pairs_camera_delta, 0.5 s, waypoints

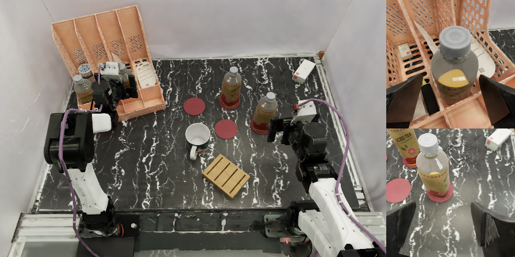R 304 -17 902, -8 -67 74, 99 -10 2, 91. L -275 -183 1064, 10 -77 64, 100 7 -7, 90. Camera 938, -3 -51 -86

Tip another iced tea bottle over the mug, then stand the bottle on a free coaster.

R: position x=+0 y=+0 z=+0 | L: position x=+7 y=-20 z=+23 rotation rx=-0.6 ry=+0.2 rz=+0.1 grip=+1
